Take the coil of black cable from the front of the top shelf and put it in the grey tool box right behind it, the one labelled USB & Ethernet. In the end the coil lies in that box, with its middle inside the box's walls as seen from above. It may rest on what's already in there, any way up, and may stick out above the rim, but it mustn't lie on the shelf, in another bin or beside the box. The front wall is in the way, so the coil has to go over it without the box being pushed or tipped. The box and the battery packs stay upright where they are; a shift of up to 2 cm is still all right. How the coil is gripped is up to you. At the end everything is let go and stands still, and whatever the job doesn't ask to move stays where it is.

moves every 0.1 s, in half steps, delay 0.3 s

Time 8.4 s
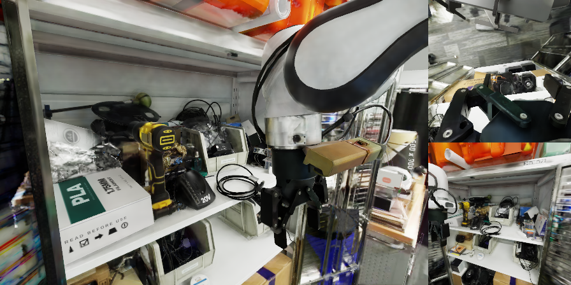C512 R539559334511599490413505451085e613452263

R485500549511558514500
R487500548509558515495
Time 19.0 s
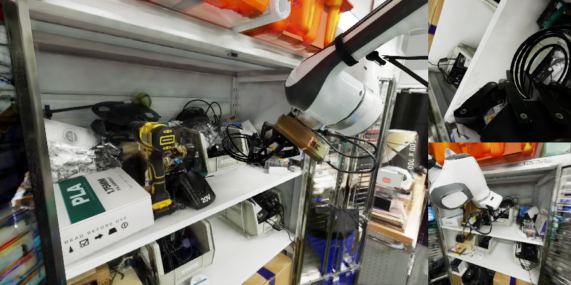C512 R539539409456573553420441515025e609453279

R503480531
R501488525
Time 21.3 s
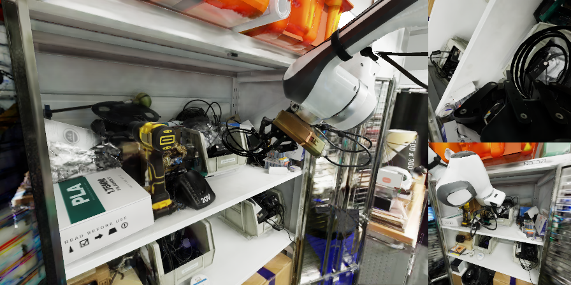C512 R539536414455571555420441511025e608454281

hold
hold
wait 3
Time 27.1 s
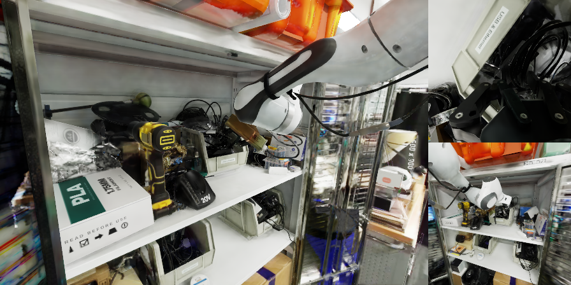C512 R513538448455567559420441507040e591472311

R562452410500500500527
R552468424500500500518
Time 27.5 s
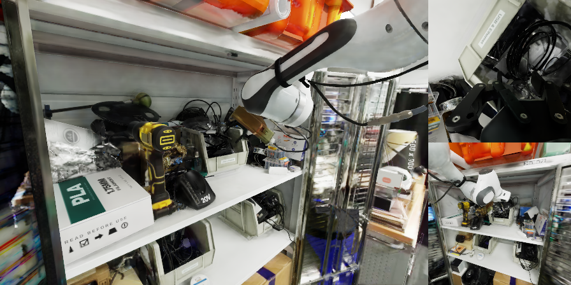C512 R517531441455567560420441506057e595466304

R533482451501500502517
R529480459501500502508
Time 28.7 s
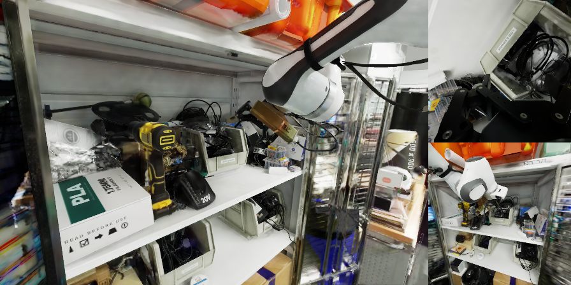C512 R527528428456568559419441507088e603458292

R508482490
R506484491
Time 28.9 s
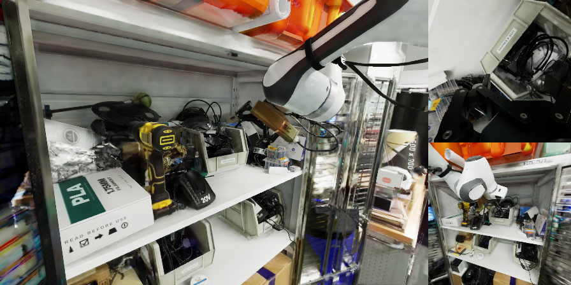C512 R527528428456568559419441507088e603458291

R505488492
R501494494
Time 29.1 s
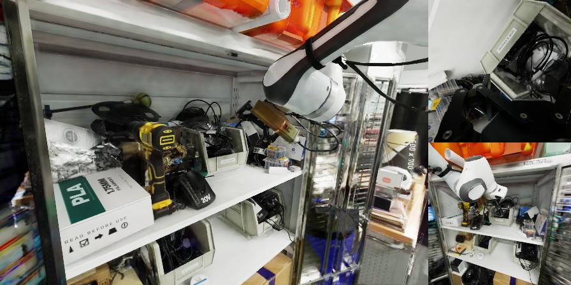C512 R528528427456567559419441507088e603458291

hold
hold
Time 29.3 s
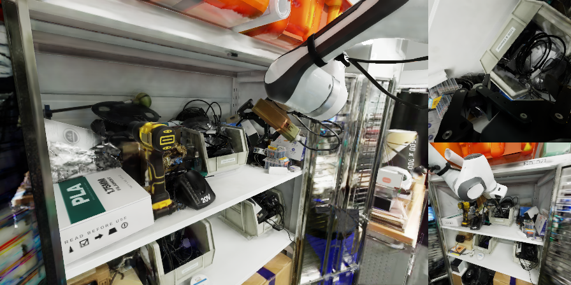C512 R528526427455567560420441507088e604457290

R499504503
R499502506
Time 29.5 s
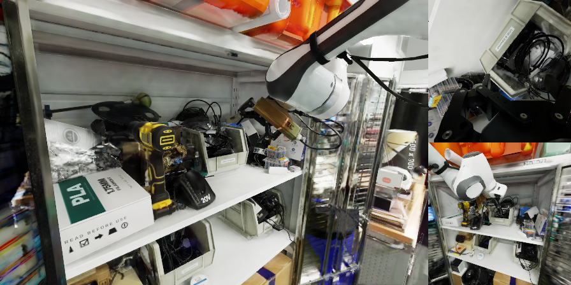C512 R528525426455567560420441506088e604457289

R499502506
R498500504
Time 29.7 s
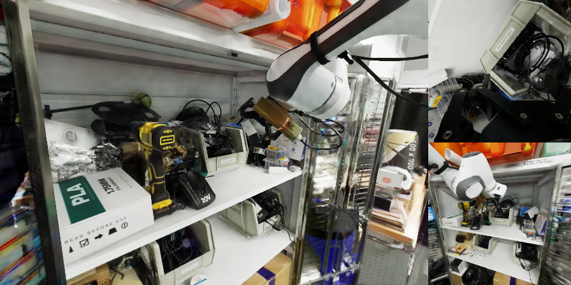C512 R528526426455567560420441506088e604457289

R498500504
R498500504
R498500504
R498500504
R498500504
R498500504
R498500504
R498500504
R498500504
R498500504
R498500504
R498500504
R498500504
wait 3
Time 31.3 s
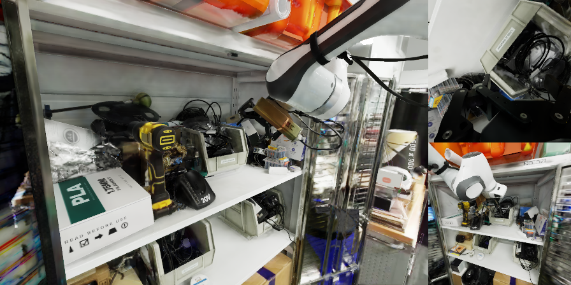C512 R528526426455567560420441507088e604457289

hold
hold
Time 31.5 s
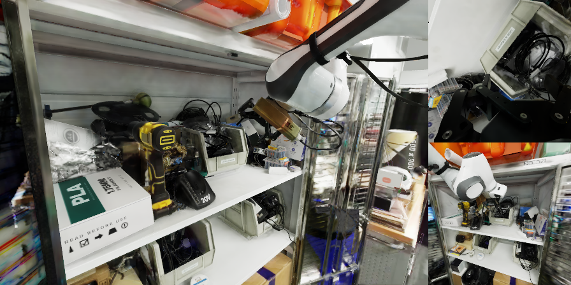C512 R528526426455567560420441507088e604457289

hold
hold
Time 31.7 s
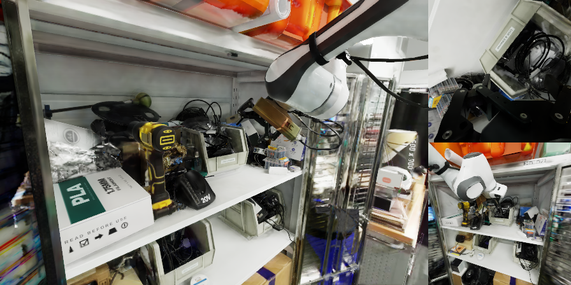C512 R528526426455567560420440507088e604457290

done
